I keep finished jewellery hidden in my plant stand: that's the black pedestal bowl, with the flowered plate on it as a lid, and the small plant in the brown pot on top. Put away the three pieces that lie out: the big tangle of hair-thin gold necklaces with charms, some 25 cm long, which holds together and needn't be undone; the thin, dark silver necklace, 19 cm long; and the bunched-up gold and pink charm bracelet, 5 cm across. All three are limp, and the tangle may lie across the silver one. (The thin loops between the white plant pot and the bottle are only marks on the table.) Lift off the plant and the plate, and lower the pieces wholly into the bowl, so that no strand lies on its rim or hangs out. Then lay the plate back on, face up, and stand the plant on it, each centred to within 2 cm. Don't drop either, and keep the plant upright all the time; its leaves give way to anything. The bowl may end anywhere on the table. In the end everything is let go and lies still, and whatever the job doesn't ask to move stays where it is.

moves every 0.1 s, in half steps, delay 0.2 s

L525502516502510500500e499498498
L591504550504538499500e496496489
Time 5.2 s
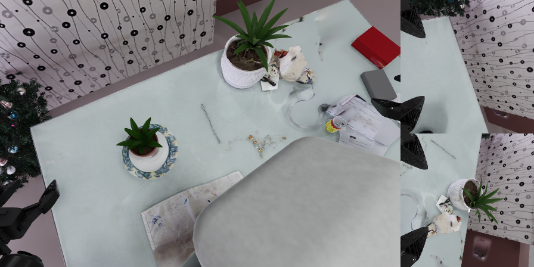C572 R614629324448559562577500564093e632640228 L391663271498559581600503500093e456652178

L673506576509570496500e491490479
L734506572514588491500e490486473
L749504541515586487500e492486471
L720500509514572485500e494488474
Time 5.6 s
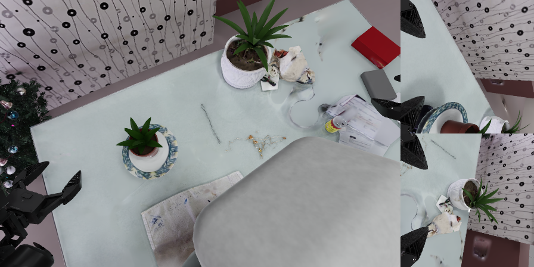C572 R614629324448559562577500564093e632640228 L422662285534552578591502459093e455651176

L644496493509548488500e494490482
L560500492503520495500e496496493
L513504497
hold
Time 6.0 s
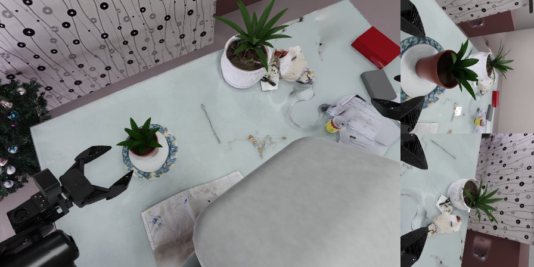C572 R614629324448559562577500564093e632640228 L452661285564542564571500430093e454649172

hold
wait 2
L507504506
L513510513
L520510519
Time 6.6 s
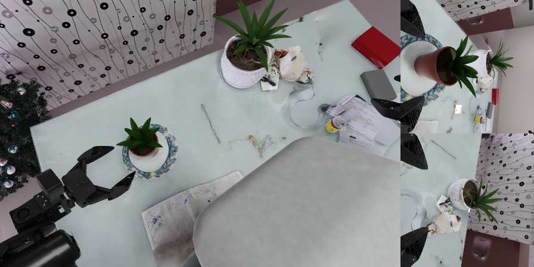C572 R614629324448559562577500564093e632640228 L453662286563543564571500430093e455649172

L520510521
L520510521
L517508516
L517508516
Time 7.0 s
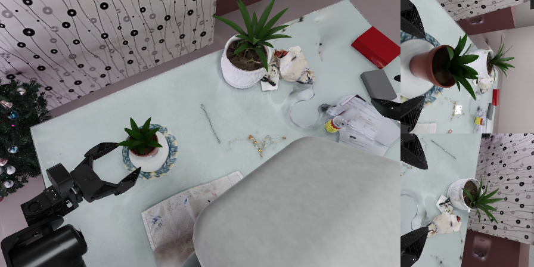C572 R614629324448559562577500564093e632640228 L456664289563543564571500430093e455650174

L518510521e492500506
L520512521e492500508
L517510514
L517510516
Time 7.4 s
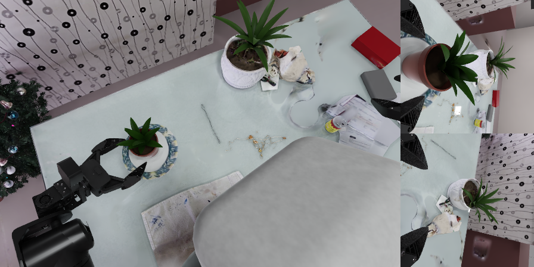C572 R614629324448559562577500564093e632640228 L460666293563542565571500430093e455651175

L518510519
L520510521
L517508516
L517508516
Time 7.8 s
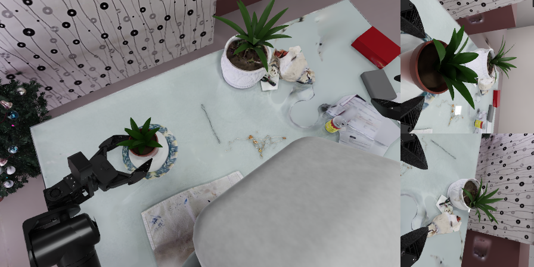C572 R614629324448559562577500564093e632640228 L463669297563543564571500430093e455651177

L516510518
L511504513500500500460
L505500505500500500460e487496501
L500498502500500500460e488496497
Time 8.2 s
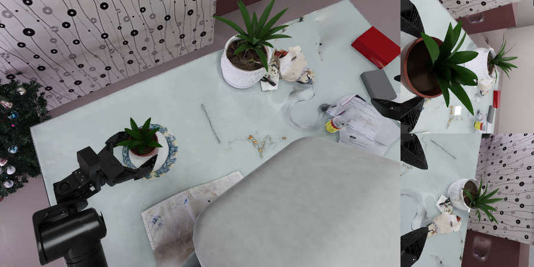C572 R614629324448559562577500564093e632640228 L466671299564543564571500430089e455652179

L500500498498502500460
L500498498500502500460
L500498498500500500460
L500488500
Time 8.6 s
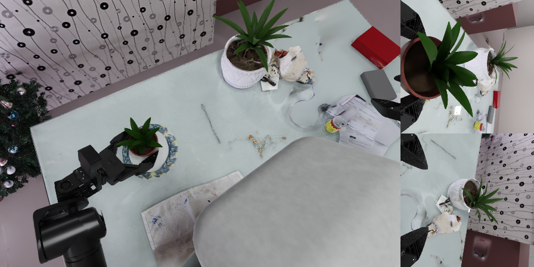C572 R614629324448559562577500564093e632640228 L466670300564543564571500429079e454652179

L498476500
L493468496
L488468491
L484472488
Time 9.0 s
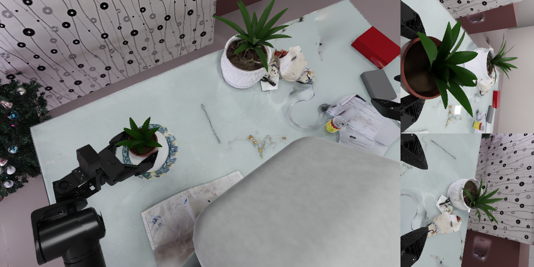C572 R614629324448559562577500564093e632640228 L466667299564543564571499430079e454652179

L485476486
L485478484
L483480484
L481480483
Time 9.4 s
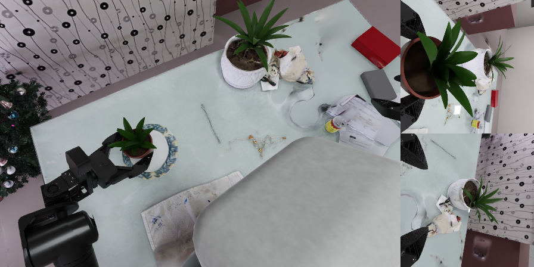C572 R614629324448559562577500564093e632640228 L463663296564543564571500430079e452651178

L481480483
L482480481
L482480481
L483480484
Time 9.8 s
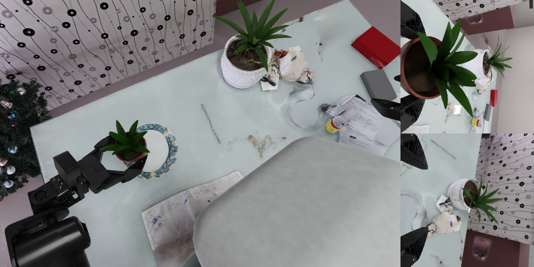C572 R614629324448559562577500564093e632640228 L459660293564543564571500430079e451650176

L483480484
L481480483
L481480483
L481480483
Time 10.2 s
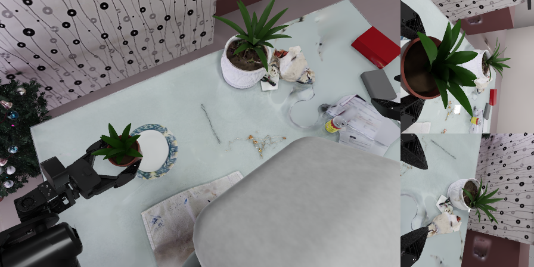C572 R614629324448559562577500564093e632640228 L456656289564543564571500430079e450649174

L481480483
L481480483
L482480481
L482480481
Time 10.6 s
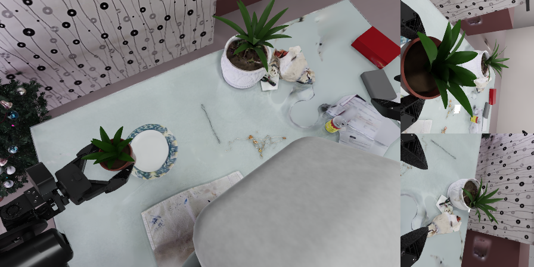C572 R614629324448559562577500564093e632640228 L452653286564543564571500430079e449648173

L488488489
L497494497
hold
hold
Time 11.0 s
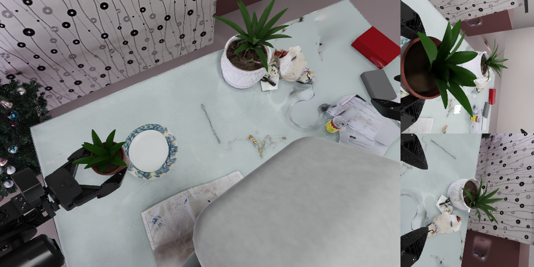C572 R614629324448559562577500564093e632640228 L450651284563543564571500430079e449647172

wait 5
L491506504500498500490e500500502
L465522518502490499490e501502502
L430548533503476497490e504502501
L404574539501466496490e508504502
L384600536501460496490e512506503
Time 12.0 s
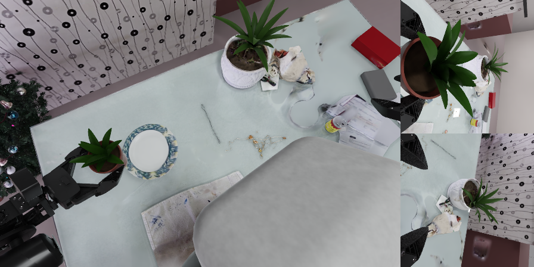C572 R614629324448559562577500564093e632640228 L443654287558541570577501436079e449647173

L372618527501456496490e512506503
L370628510499452496490e512506503
L376632493497454497490e512506503
L392630478495458497490e512506503
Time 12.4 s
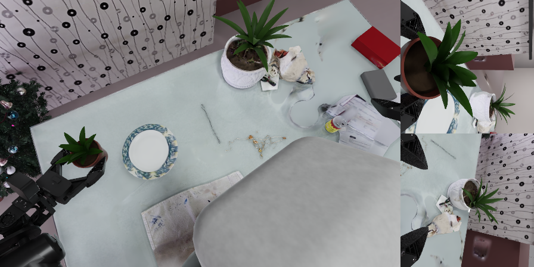C572 R614629324448559562577500564093e632640228 L417676293534540585593501463079e451648173

L412614471494462499490e510506502
L437588471496472499490e510504502
L466554480498484500490e506502501
L486524490498492500490e502502500
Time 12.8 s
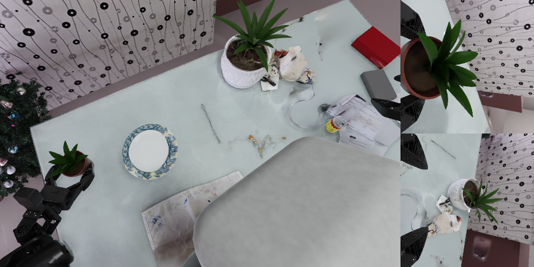C572 R614629324448559562577500564093e632640228 L398698288511542590599500488079e452649173

hold
hold
hold
hold
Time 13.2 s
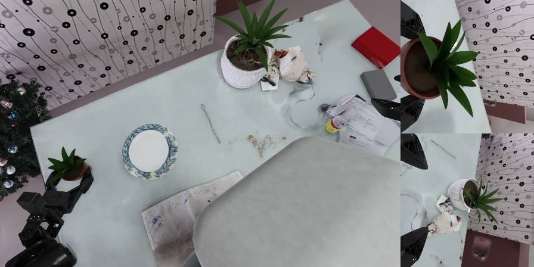C572 R614629324448559562577500564093e632640228 L396701287507543590600500492079e453649174

L502512500
L501524502
L500524500
L500516502
L500514502
L500510502500500500515
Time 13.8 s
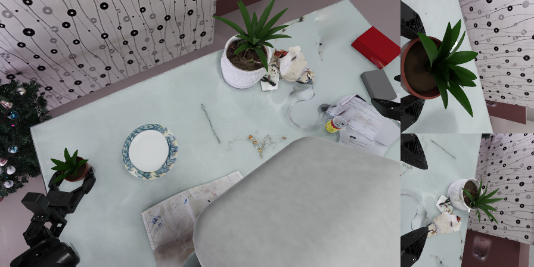C572 R614629324448559562577500564093e632640228 L396705287508543590600500492079e453650175

L500504500500500500515
L500500500500500500514
L500502500500500500508
hold
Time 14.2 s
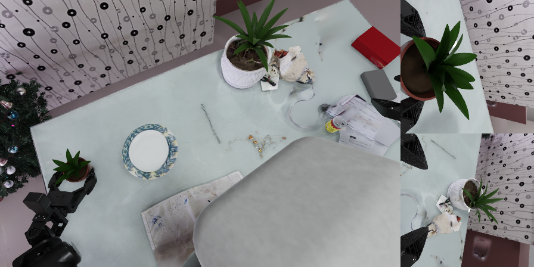C572 R614629324448559562577500564093e632640228 L396705288508543590600500492091e453650175

L499504498
L498496489
L499488479
L497486477
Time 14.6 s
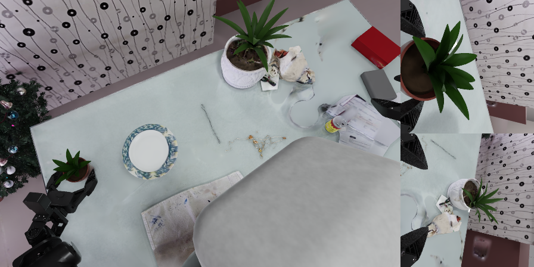C572 R614629324448559562577500564093e632640228 L396705287508542590600500492093e453650174

L497488477
L498486475
L498484473
L498484473
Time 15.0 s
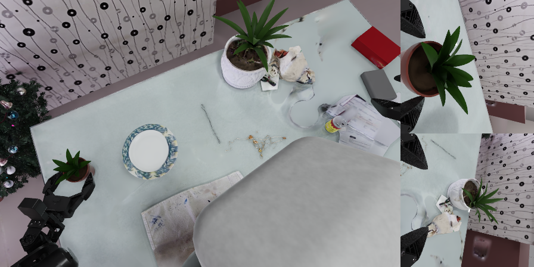C572 R614629324448559562577500564093e632640228 L396702283508542590600500492093e454649171

L498484473
L496484472
L497488477
L497488477
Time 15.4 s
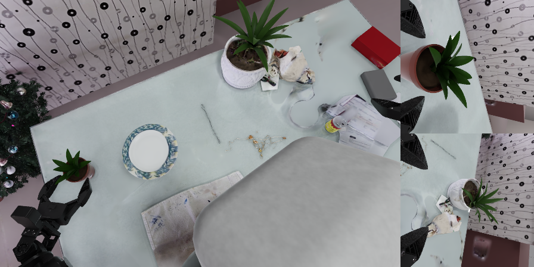C572 R614629324448559562577500564093e632640228 L395699278508542590600500492093e455647167

L500486475e498486475
L497486477e497486477
L497494485
L499498496
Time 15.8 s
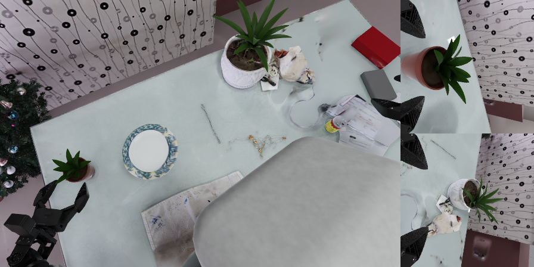C572 R614629324448559562577500564093e632640228 L395696273507542590600500492093e455645164

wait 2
Le499498498
L500496500501498496500e499498496
L502492500504494491500e502496492
L502488500505490487500e503494488
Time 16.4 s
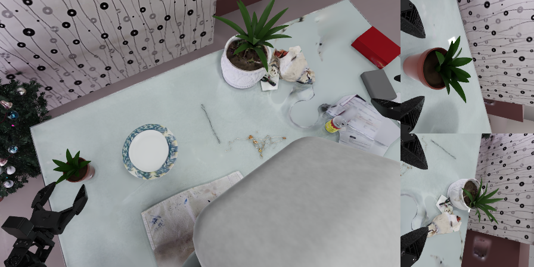C572 R614629324448559562577500564093e632640228 L395695273507542590600499492093e455644162

L504488499506488483500e504490484
L509486498508486477500e502488482
L511490496507486473500e503488480
L515490497507486471500e503486478
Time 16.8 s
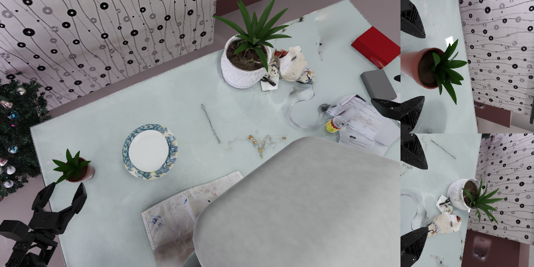C572 R614629324448559562577500564093e632640228 L395692273504536593599486501093e456643160

L519490496505484468500e504484476
L528496494503484464500e504482474
L535498492502486459500e504480474
L543500492500488459500e504478474
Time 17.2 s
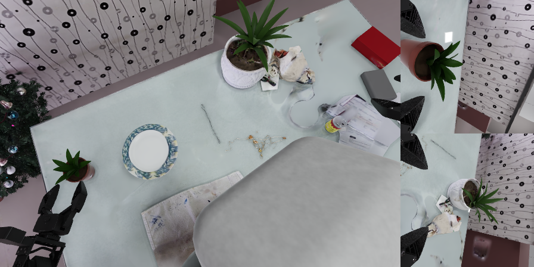C572 R614629324448559562577500564093e632640228 L399689273501531595592462512093e457640155

L549502491498490456500e504478474
L562502492497492454500e504476474
L568500490494494455500e505474472
L577498488492496455500e504474474
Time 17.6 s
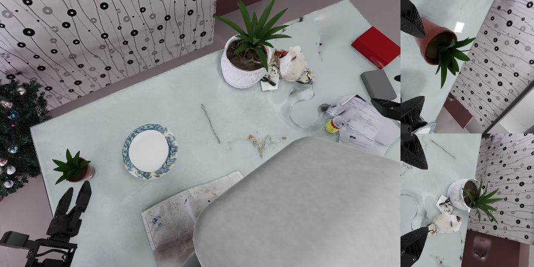C572 R614629324448559562577500564093e632640228 L409689272503530595573434519093e457636150

L583496487492498455500e504474476
L587492488494502457500e501476478
L590488486493504459500e501476480
L586482486493506461500e500478482
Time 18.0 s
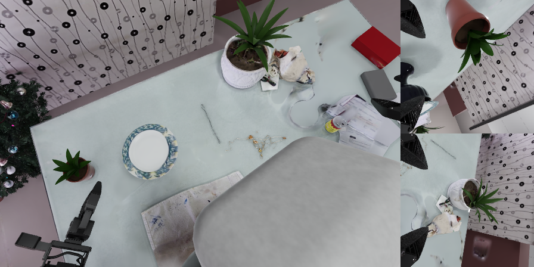C572 R614629324448559562577500564093e632640228 L425687270511532594547415523093e458631145

L584478485492508463500e500480484
L575476487493508468500e499482485
L567474487494508472500e501482488
L559476487495506476500e501484488
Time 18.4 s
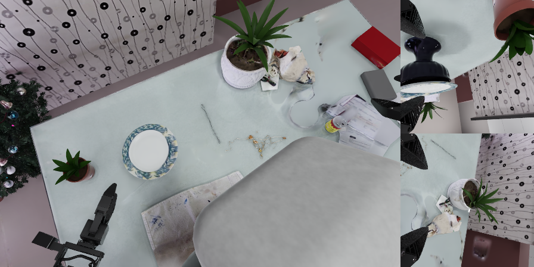C572 R614629324448559562577500564093e632640228 L442682267524531592523406526093e459627142

L548480489496506481500e500486490
L537486490497506485500e499490494
L520492494499504494500e501494496
L509498498e500498498
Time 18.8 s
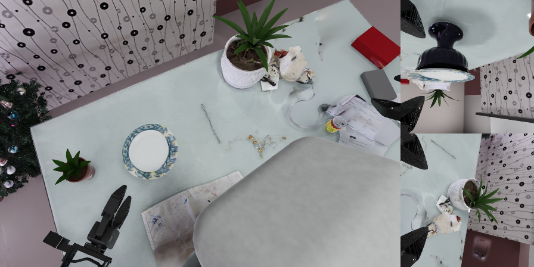C572 R614629324448559562577500564093e632640228 L452677266532529590511404527093e459624140

hold
hold
hold
hold
